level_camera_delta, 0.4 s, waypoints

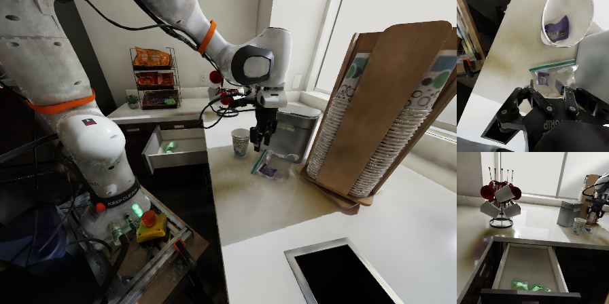R 131 292 488, 1 100 0, 71 -1 71, 61. Camera 412, 0 55 84, 100 -1 0

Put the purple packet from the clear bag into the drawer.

R534544469499497501499
